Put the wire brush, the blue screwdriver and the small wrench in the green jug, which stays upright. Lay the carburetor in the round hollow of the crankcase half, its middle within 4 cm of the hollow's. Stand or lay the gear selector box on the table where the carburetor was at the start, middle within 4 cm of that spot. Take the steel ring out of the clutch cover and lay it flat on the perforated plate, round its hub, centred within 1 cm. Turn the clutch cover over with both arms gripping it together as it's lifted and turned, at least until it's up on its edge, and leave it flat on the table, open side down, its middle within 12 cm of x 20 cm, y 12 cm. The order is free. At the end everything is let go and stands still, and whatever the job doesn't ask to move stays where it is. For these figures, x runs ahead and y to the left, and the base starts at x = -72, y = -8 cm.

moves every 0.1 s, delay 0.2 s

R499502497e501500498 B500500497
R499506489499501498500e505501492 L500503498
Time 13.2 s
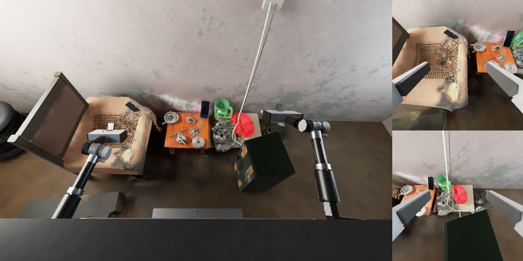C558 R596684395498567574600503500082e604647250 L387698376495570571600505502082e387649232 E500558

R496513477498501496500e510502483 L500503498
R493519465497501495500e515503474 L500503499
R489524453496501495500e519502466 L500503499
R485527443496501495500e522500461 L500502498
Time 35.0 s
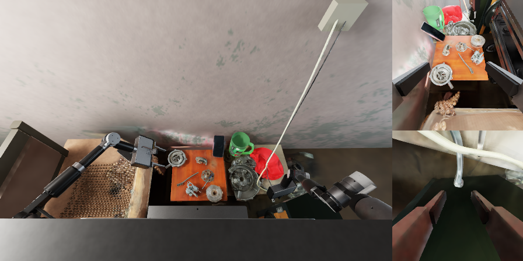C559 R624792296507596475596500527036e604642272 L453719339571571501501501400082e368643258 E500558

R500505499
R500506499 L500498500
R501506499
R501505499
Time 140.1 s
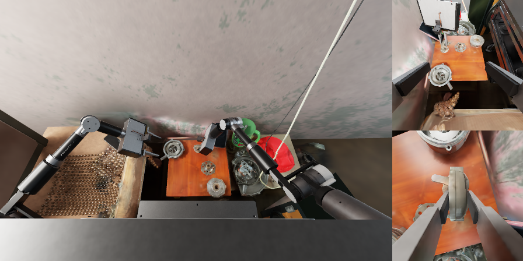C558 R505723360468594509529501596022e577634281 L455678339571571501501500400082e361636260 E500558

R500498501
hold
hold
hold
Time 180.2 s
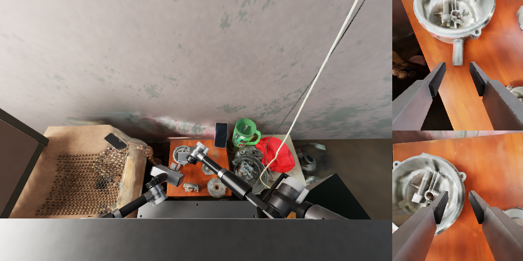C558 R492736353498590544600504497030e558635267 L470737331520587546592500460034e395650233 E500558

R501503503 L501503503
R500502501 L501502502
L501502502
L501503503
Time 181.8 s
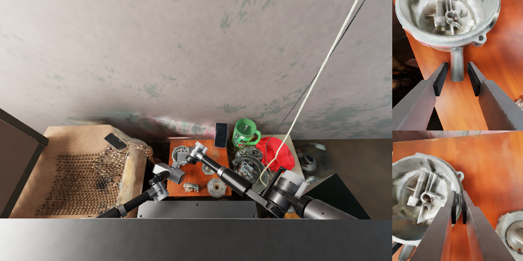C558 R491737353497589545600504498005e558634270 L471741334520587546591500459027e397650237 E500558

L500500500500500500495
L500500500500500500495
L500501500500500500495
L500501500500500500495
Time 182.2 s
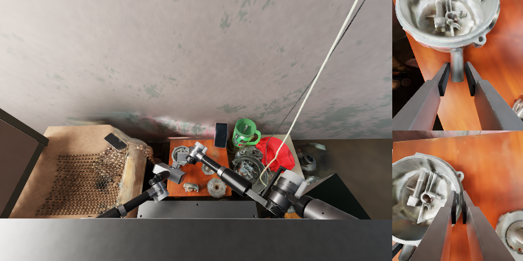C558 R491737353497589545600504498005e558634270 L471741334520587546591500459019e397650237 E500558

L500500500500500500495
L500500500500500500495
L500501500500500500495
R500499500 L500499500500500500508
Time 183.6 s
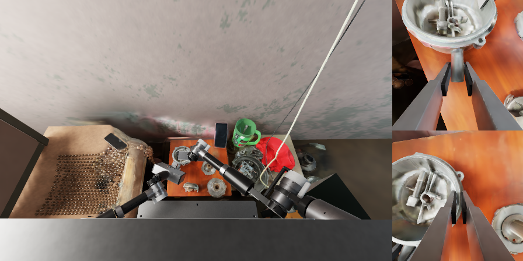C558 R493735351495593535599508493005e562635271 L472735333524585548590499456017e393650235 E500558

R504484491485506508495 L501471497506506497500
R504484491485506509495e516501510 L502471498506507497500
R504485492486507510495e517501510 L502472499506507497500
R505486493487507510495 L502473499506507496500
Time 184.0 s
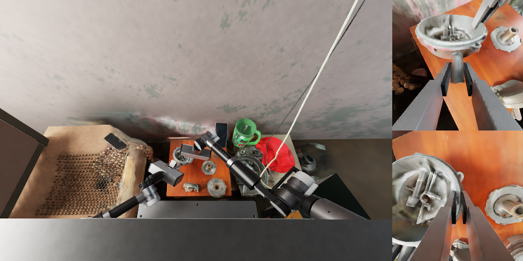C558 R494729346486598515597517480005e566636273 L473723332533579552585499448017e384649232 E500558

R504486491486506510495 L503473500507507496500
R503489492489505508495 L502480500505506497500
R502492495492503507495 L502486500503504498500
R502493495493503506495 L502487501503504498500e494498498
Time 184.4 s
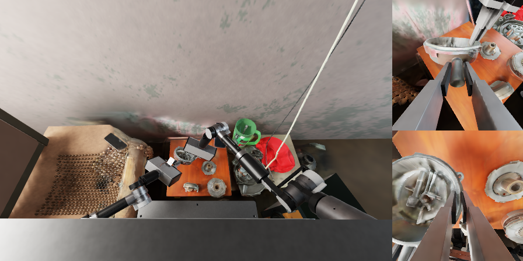C558 R495723342474596498591524467005e571636275 L475711333543571556580499440018e376647232 E500558

R501493495494503505495 L502488500503504498500
R501494495494503506495 L503489500503503498500
R501494494493503507495e511502503 L504488500503503498500
R502494494493503507495e511502503 L504487501503504498500
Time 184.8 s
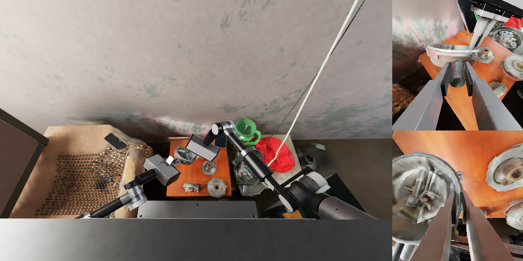C558 R495720340465593490586529459005e573637275 L476705333548567557577500436017e373646232 E500558

R503495496495502505495 L503490501502504498500
R501494495494502505495 L503491501503503498500
R501494494493503507495 L504489501503504497500e495499500
R500493494493504508495 L505488501503504497500
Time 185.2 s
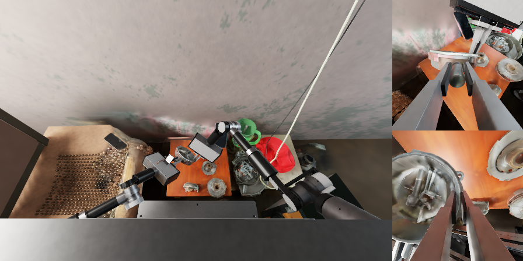C558 R496717337456588483582531452005e576637275 L478700334553563557573499432017e370645233 E500558

R501496495495503505495 L503492501502502498500
R501496495495503506495 L504492501502503498500
R501494493493503508495 L506489501503504497500
R501493493493504509495 L506488501503505497500
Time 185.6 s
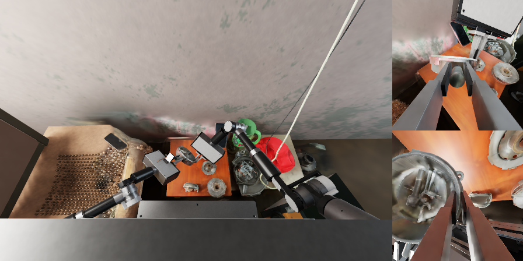C558 R496715335447582478576534444005e578638274 L480696334559558556570499428017e367644234 E500558

R500496496496502505495 L503494501502503499500
R500496495496502506495 L504494501502503498500
R500494493494504509495e508504497 L508490501503504496500
R501495492493504509495 L507490502503504497500
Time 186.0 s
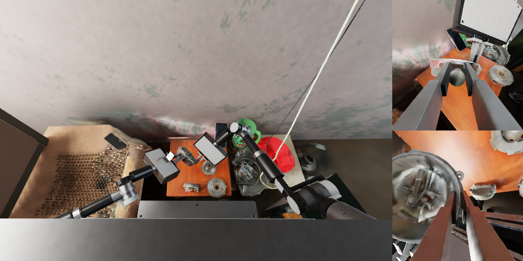C558 R496713332438574474569536437005e580639272 L482691334564554555565499424017e364643237 E500558

R501495492493504509495 L508491501503505497500
R500494492493504510495 L509491500503505496500
R500495493494504509495 L507492500503504497500e498499504
R500495493494504509495 L507493500503504497500
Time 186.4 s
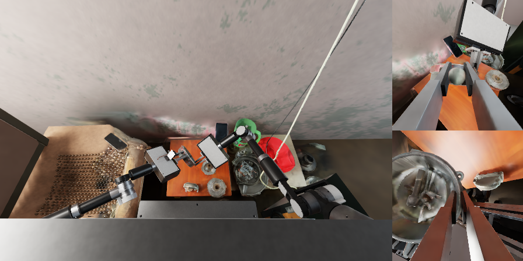C558 R496711329428563472560537430005e582640270 L486687335570548553560500420017e362641240 E500558

R500495493494504510495 L508494500502504496500
R500496494494504510495 L508495500502504496500
R500498496497503506495 L505497500501502498500
R500498496497502505495 L504498500501502498500
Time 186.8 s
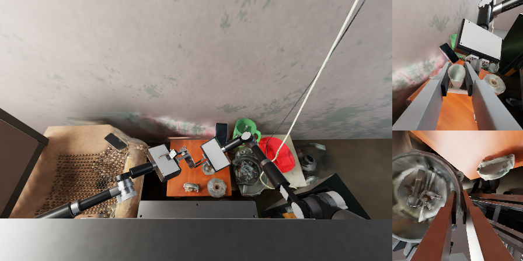C558 R496708326417548471549538421005e583642267 L490683334577541550554500416017e361640244 E500558

R499497494496502507495 L506497499501503497500
R499497495497503508495 L506498499502503498500
R500497496497503507495 L506498500502503498500
R500498497498502505495 L504499500501502498500
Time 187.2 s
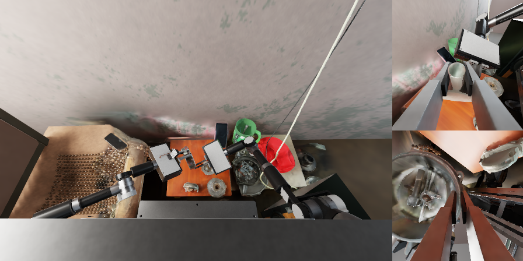C558 R496707324412538472542538418005e583642266 L492682334580537548551501414017e360640247 E500558

R500498497498502505495 L503499500500502498500
R500499497498502505495 L504499499500502498500
R499499497498502505495 L504500500501502498500
R499498497499501505495 L504500500
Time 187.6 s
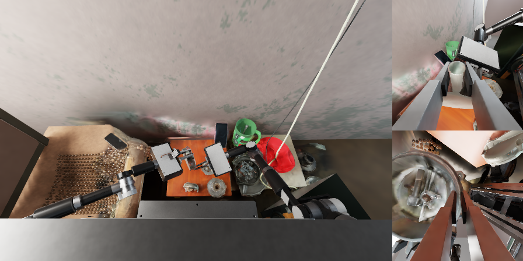C559 R499709320409531474537537415005e586645262 L497683331582534545548500412017e362641246 E500558

R500498498499501504495 L504500499501502499500
R500499498499502504495 L504500499
R499499497499502504495 L503500500500502498500
R499499498499501503495 L502499500
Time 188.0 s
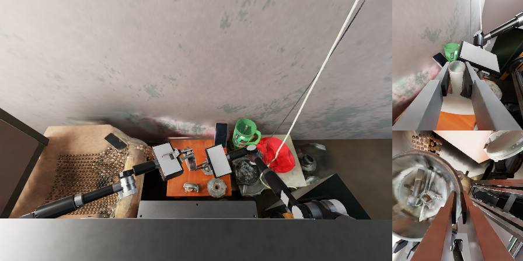C559 R498708319406525476532536412005e585645262 L498682331584532544546501411017e362641248 E500558

R500499499499501504495 L502501500500501499500
R500499498499501504495 L503501499501501499500
R499499498499502504495 L503501499501501498500
R499498498499502505495 L504501499500502498500
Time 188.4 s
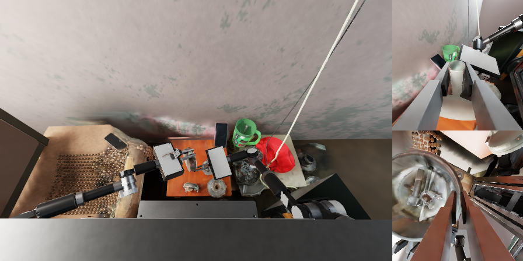C558 R496706320405519477529535411005e582642264 L497680333586529542544500410017e359638253 E500558

R500499497499502505495 L504501499500502499500
R499499499500501503495 L503501499
hold
hold
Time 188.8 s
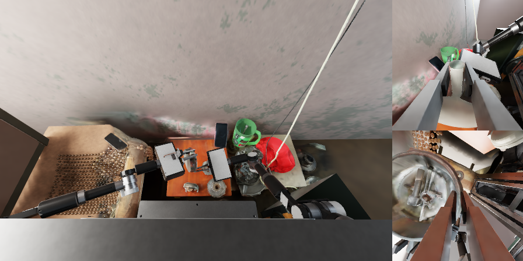C559 R498708316403514479524534409005e585644262 L501682330587527540542501409017e363640251 E500558

hold
hold
L500501500500500499490
hold
hold
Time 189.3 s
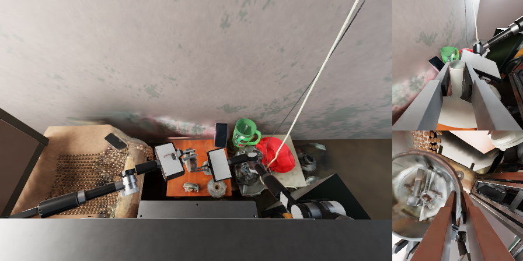C559 R498708316403514479524534409005e585644262 L501682330588527540542501409017e363640252 E500558

hold
hold
R500500500500500501523
R501500500500500501523
R500501500498500499508
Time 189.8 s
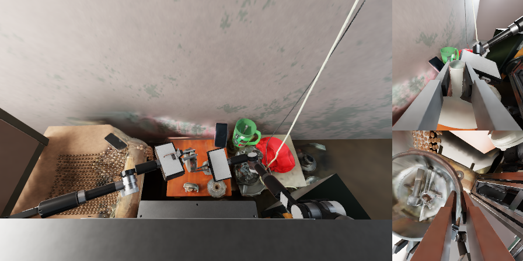C559 R498706317403512479524538411019e585644262 L501684330587528540542500409017e363640251 E500558

hold
hold
hold
R505496500
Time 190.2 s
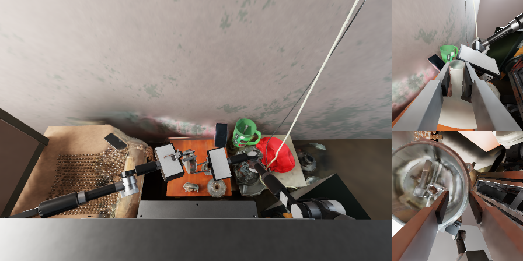C559 R498706317403512479524537410027e585644262 L501684329587528540542500409017e363640251 E500558

R509492501
R509492501
R509491502
R510491503
R510491502
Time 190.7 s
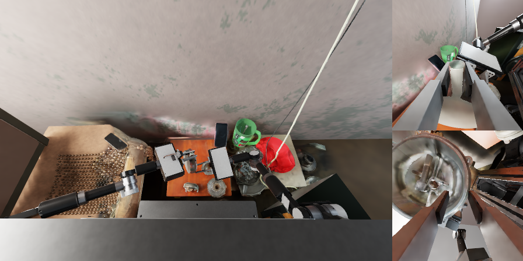C559 R500702318403512479524536410027e586645259 L501684329587528540542500409017e363640251 E500558

R509491502
R510491502
R510491502
R508493501
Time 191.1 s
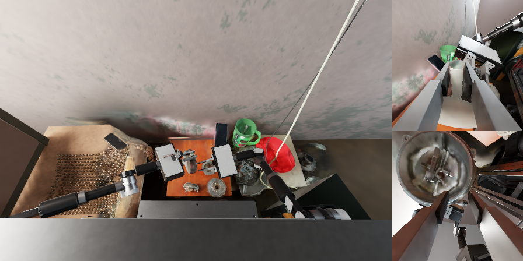C559 R505698319403512479524536410027e588646257 L501684329587528540542500409017e363640251 E500558

R508493501
R509491502
R510491502
R510491502
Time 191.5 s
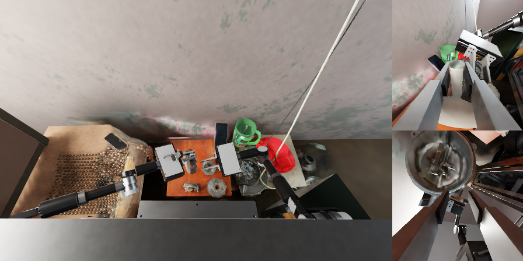C559 R508694319403512479524536410027e590647255 L501684329587528540542500409017e363640251 E500558

R510491502
R507494502
R503498501 L497503505499497503490
L493505509497494506490
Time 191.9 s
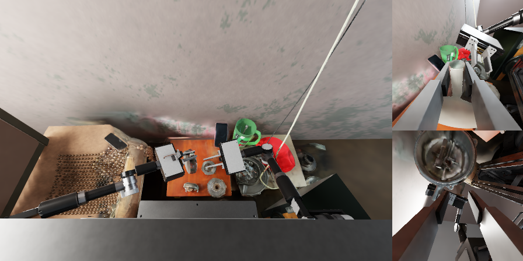C559 R512691320403512479524536410027e592648254 L501684329587528540542500409017e363640251 E500558

L493505510497493506490
L493505510497494506490
L494506509496494506490
L494506509496493506490
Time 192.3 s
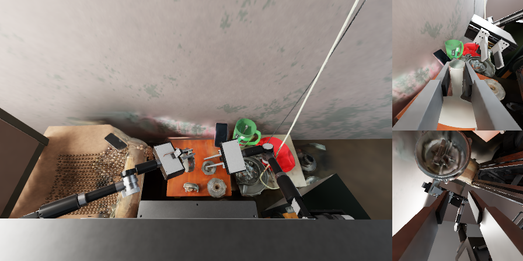C559 R512690320403512479524536410027e592648254 L498687333580538546550500413017e365642247 E500558

L494506509496493505490
L494506508496493505490
L494507508496493506490
L495507508496493505490
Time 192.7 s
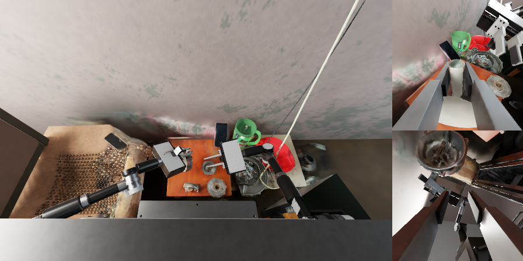C559 R512690320403512479524536410027e592648254 L495690337572547551558500418017e369644245 E500558

L495507508496494505490
L495507508495494505490
L495507508495493505490e523508491
L495507508495493505490e526509489
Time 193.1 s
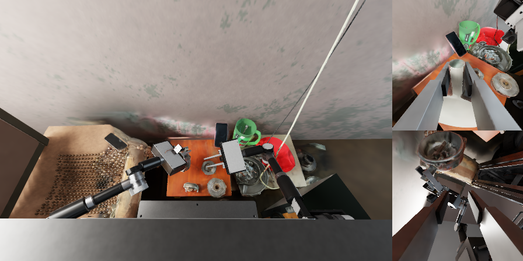C559 R512690320403512479524536410027e592648254 L492694340561558554566500425017e377647242 E500558

L496508507495493504490
L496509507495493505490
L495509507495493505490
L496509507495494504490
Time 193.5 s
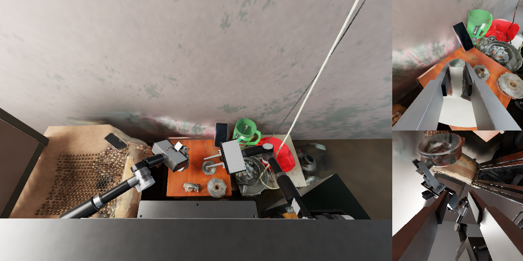C559 R512690320403512479524536410027e592648254 L489698343550566555574500433017e385650241 E500558

L496509507494494504490
L496509507494493504490
L496510507494493504490
L496511506494493504490
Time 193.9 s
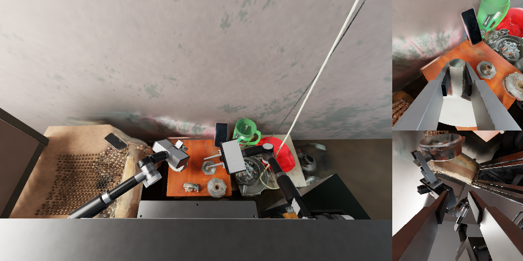C559 R512690320403512479524536410027e592648254 L487702346540574554580500440017e393651242 E500558

L496511507494492504490e524501506
L497509505495494504490
L498509505494494503490
L497511506493493503490
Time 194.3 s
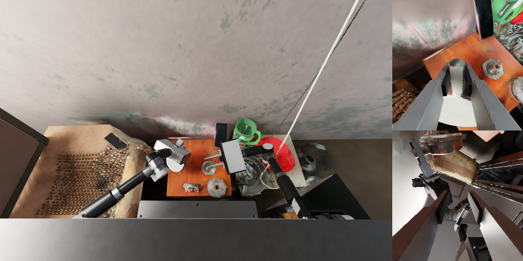C559 R512690320403512479524536410027e592648254 L485706348531580551585500448017e400651245 E500558

L497511506493493504490
L498509504495494503490
L499510504495494502490
L497512504493493503490
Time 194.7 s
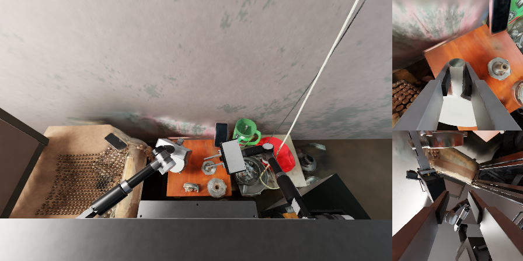C559 R512690320403512479524536410027e592648254 L483711350521587545591500458017e408650250 E500558

L497512505493493503490e510494521
L499509505495494502490e503495521
L498509505495495502490
L497512504493494502490
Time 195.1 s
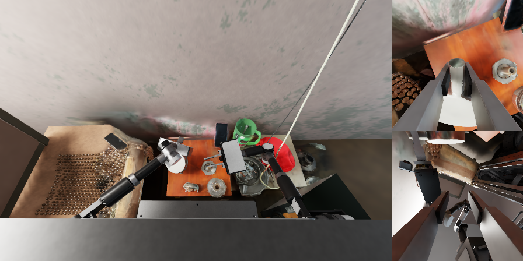C559 R512690320403512479524536410027e592648254 L482716352513591539595500468017e414648255 E500558

L498513504492493502490
L498509504494494502490e504493520
L499509503495494502490e501492522
L498512504494494502490
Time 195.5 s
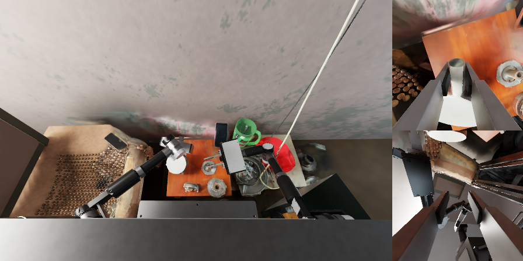C559 R512690320403512479524536410027e592648254 L481721353508595529597499477017e418646262 E500558

L498513503493494501490
L499509503495495501490
L499509502495495501490e502491520
L499512502494494501490e501489523
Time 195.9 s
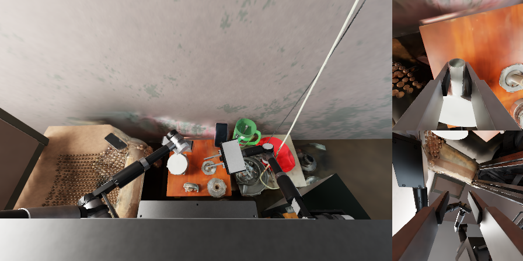C559 R512690320403512479524536410027e592648254 L480726354504597522599500484016e420643269 E500558

L497511504494495501490
L498507503496496501490
L500507502496496501490
L500509501496496500490e502490517
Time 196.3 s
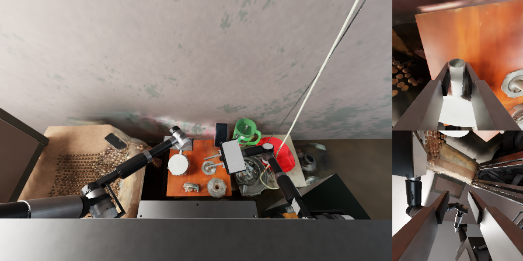C559 R512690320403512479524536410027e592648254 L479730354501599513600500492016e422638277 E500558

L500508501496496500490e499490518
L498507502496497501490
L499506501497498500490
L500505501498498500490
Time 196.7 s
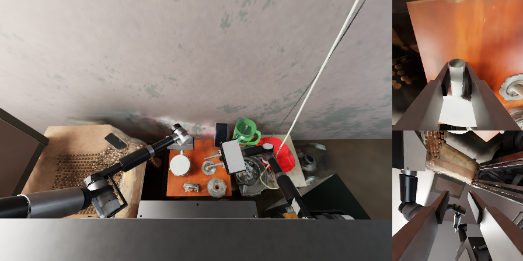C559 R512690320403512479524536410027e592648254 L479734354499600507600501498016e424634282 E500558

L499506500498498500490e500492512
L500505500498498500490e499491513
L498505502498499501490
L499504501498499500490
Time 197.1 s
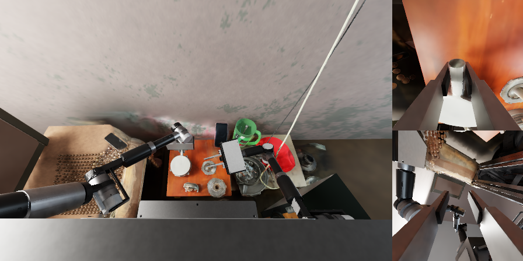C559 R512690320403512479524536410027e592648254 L480736354501600504600499501016e425632286 E500558

L500504500499498500490
L500504500499498500490
L500503500e500493509
L500503500e499493509
